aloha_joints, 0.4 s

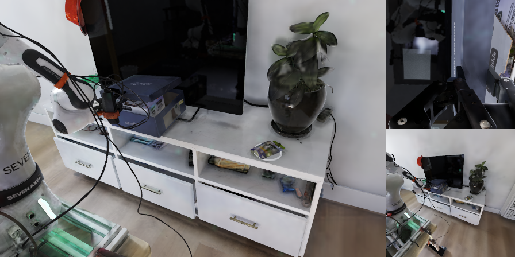R joints 75 56 -39 -124 -133 121 102, 615 228 193, 100 -1 -10, -10 -7 -99, 32. Camera -187 -624 700, 72 44 -54, 48 -87 -7
[1.301, 0.977, -0.673, -2.166, -2.318, 2.120, 1.774, 0.36]

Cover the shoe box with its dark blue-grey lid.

[1.274, 0.977, -0.672, -2.136, -2.340, 2.207, 1.732, 0.00]
